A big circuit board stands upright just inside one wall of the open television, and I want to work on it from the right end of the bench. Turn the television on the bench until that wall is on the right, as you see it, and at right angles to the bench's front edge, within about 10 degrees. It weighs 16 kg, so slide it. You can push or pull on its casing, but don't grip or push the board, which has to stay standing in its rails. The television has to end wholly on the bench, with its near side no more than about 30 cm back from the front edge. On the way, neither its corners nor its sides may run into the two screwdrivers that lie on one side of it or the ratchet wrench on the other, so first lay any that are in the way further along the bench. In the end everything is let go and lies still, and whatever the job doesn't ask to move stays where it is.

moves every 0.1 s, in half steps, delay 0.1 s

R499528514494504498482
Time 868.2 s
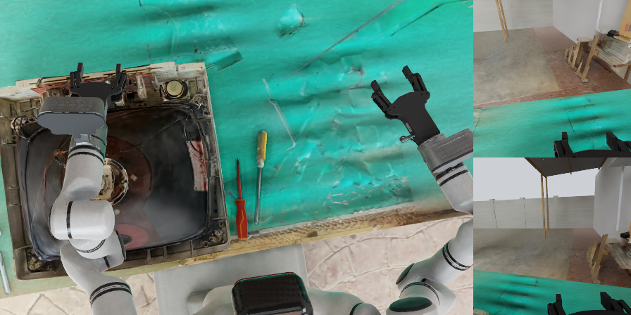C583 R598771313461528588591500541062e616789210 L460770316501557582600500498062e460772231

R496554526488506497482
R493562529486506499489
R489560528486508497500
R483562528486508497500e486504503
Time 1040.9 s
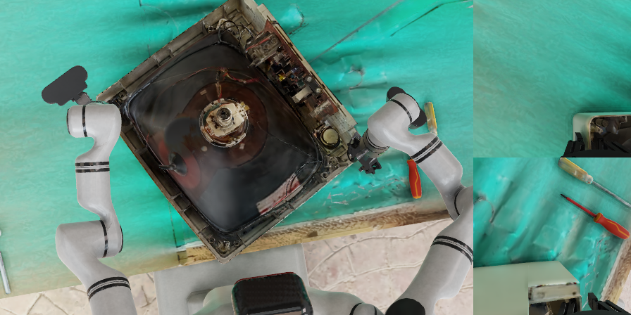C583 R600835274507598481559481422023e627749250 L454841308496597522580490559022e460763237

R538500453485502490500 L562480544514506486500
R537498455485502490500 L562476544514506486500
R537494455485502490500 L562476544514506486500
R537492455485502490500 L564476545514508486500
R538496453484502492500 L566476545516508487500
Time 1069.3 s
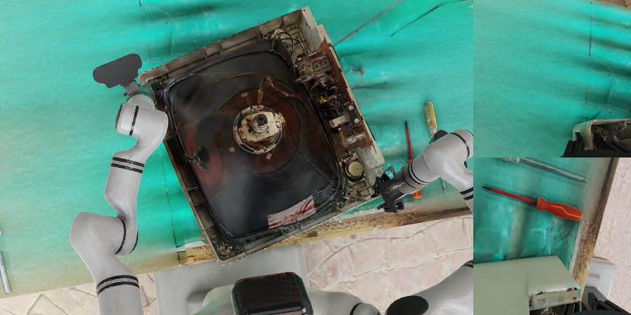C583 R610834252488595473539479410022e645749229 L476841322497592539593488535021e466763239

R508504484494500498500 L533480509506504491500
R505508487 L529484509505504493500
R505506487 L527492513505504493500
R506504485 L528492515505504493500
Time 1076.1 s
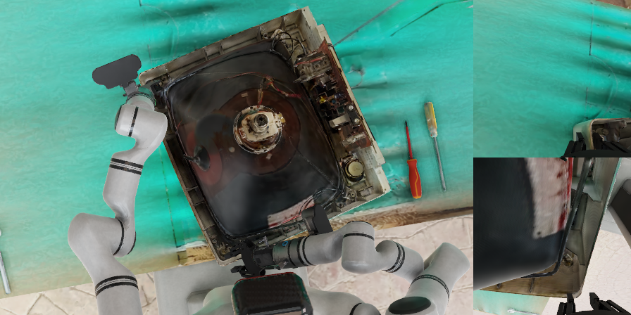C583 R523826220435575484539515409028e622784215 L476841322497592539593488535018e465764238

R497498501
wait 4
R498510499 L490504492497500501500
R498522499 L479510481495502502500
R498530499 L482512480
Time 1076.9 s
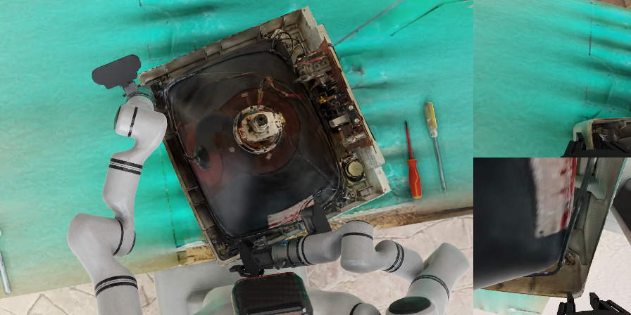C583 R522827220435574484539516409028e622784214 L476841321499592539593487534018e465764238

R498530499 L486514482
R496528499498502499500 L490510487
R496524499 L489510489
R498516499 L486506492
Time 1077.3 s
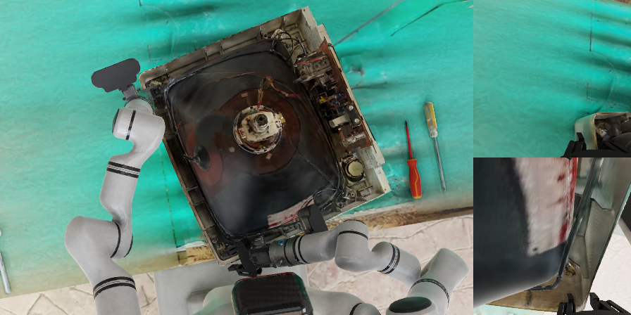C583 R522833220435574484539515409028e622785212 L475842319499592538593487534018e463765237

R497512503498500499495 L487506495
R496512505498500499495 L487506495
R496508505 L487506495
R498506506500500500493 L496504499
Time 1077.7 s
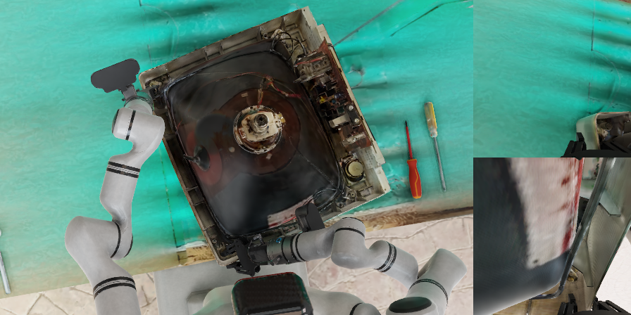C583 R521835221435574483539514409024e622785212 L475842319498593538593488535018e464765237

R496506509502500501493 L504504500
R495506513 L513500505
R495504517 L510500506
R495502517 L503500503
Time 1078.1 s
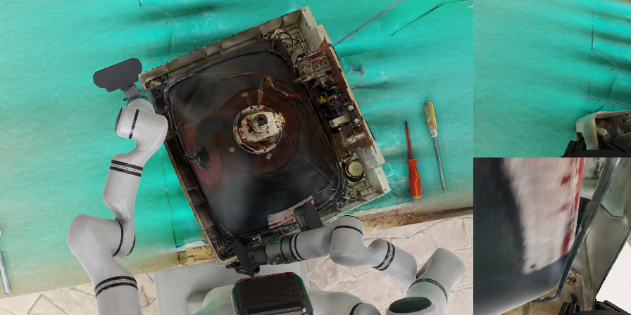C583 R521836220436574482540513409019e621785212 L476842319497593537593489535018e465765238

R495502517
R495502517
R497500518
R497500518
R497500518
R497500518
R497500518
R494498526508506501500 L523496507504500495500
R491494535512508503500 L545494516506502490500
R487492549514510503500 L557492520507504488500
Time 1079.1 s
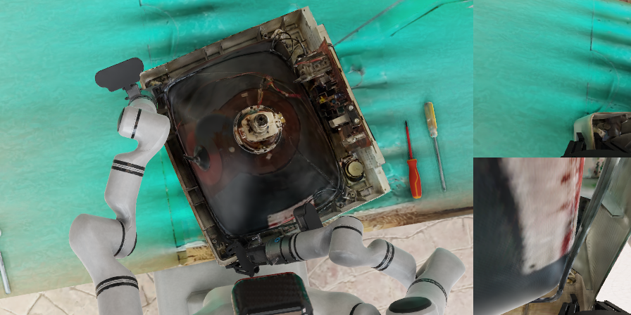C583 R521837220436575483540513409019e621785212 L476842320497593538593488536018e466765238

R484488562515512506500 L570484523508506486500
R483486566515510506500 L573478522508506484500
R485482570517512507507 L575472521509508482500
R488480568517512507500 L575472521509508482500
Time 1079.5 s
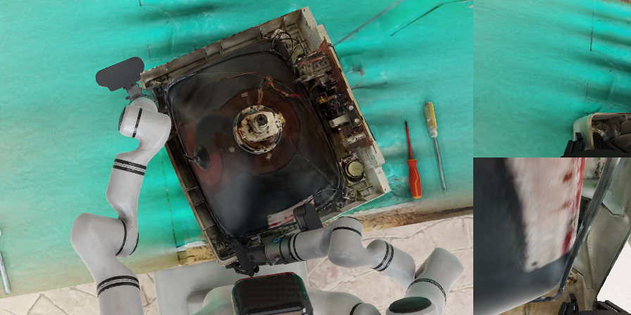C583 R521836220436575483540513409022e621786212 L477842320497593538593488536022e466765238

R488482568517512507500 L574474520508508484500
R486478578519514507500 L573474522508508484500
R487482570517512507500 L574478525508508484500
R479478597520518508500 L574482529508508484500
